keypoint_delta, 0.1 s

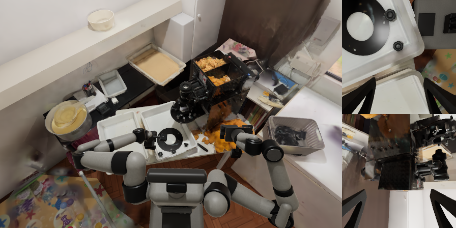R 270 763 417, 5 63 77, -100 2 5, 89. L -136 1111 488, 20 98 -1, -5 0 -100, 67. Camera 1324, -2 84 54, 100 2 0

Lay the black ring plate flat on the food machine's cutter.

L506523504515496492518498501
